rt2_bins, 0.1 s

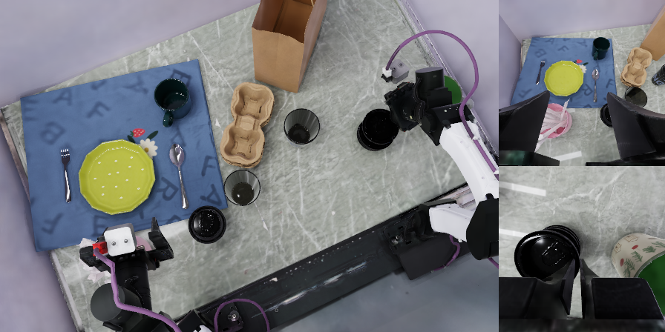R 278 -345 100, 51 10 -85, 18 -98 0, 9. L 242 309 363, 94 -19 -30, -19 -98 1, 86. Camera 66 139 1309, 20 -8 -98, -42 -91 -1

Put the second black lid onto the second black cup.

0 128 135 135 138 132 129 238 129 120 124 126 125 120 1
